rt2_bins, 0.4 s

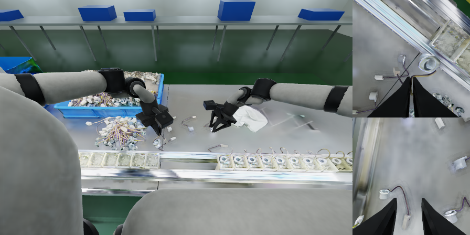R 458 -103 130, -21 47 -86, 98 15 -16, 32. L 383 129 192, -27 -19 -94, -60 80 1, 4. Base. Camera 67 60 594, 70 0 -71, 0 -100 -1

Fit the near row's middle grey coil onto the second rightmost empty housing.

0 125 104 112 99 114 100 165 116 158 127 162 141 136 255 128 128 128
